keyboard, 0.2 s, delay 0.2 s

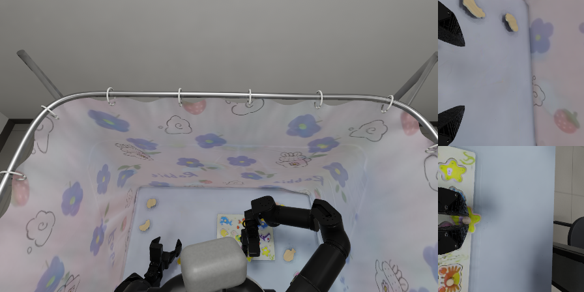R 141 1278 102, 1 88 -47, -100 0 -3, 12. L -252 1256 177, 9 64 76, 99 0 -12, 88. Camera 1343, 0 87 49, 100 0 0

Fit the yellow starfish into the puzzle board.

R> d26 f2 w3 q3 x12
